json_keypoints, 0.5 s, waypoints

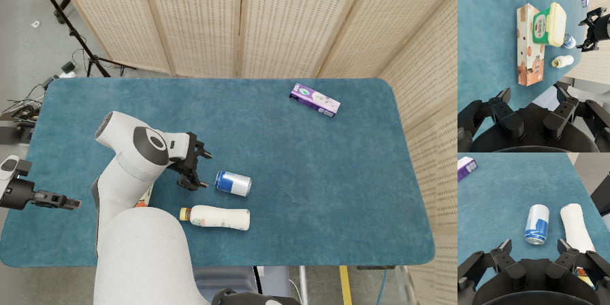R 475 75 109, -3 -63 -78, -100 2 2, 85. L 337 434 130, -6 -76 -64, -1 -64 77, 85. Camera 263 -1 839, 36 2 -93, 8 -100 1
{"right": {"points": [478.8, 150.3, 202.7, 527.5, 73.9, 108.1, 422.6, 76.0, 110.6]}, "left": {"points": [344.5, 525.7, 206.7, 336.9, 400.3, 169.7, 337.5, 467.7, 89.4]}}

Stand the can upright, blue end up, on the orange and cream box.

{"right": {"points": [482.4, 142.6, 191.1, 520.3, 57.8, 98.6, 416.9, 76.1, 99.2]}, "left": {"points": [344.4, 525.6, 206.6, 336.8, 400.2, 169.7, 337.4, 467.7, 89.3]}}
